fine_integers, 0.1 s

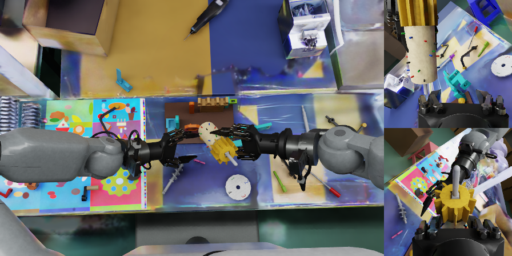R 333 -47 283, 20 84 -50, 64 27 72, 50. L 340 4 183, 19 -84 -51, -76 21 -62, 71. Camera 136 23 1135, 26 -1 -96, -3 -100 0
33268,-4659,28307,-10359,-23523,-14679,4990,34005,353,18311,11955,-22228,13758,7065

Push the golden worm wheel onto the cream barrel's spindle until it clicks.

32873,-4716,24062,-10334,-23563,-14430,909,34007,277,18394,11932,-22207,13806,7042
